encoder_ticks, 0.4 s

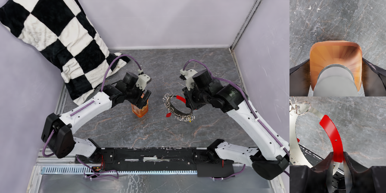R joints 37 63 76 -68 1 4, 189 -159 245, 46 35 -82, 55 -83 -4, 17. L joints -40 80 61 -31 4 1, 265 67 146, 44 -48 -76, -69 -73 6, 74. Camera -167 14 956, 48 3 -88, 1 -100 -3
2469,2769,2915,1277,2057,2098,17,1597,2958,2743,1699,2097,2057,74

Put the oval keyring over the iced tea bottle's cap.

2469,2769,2915,1277,2058,2098,0,1581,2977,2695,1797,2046,2056,34
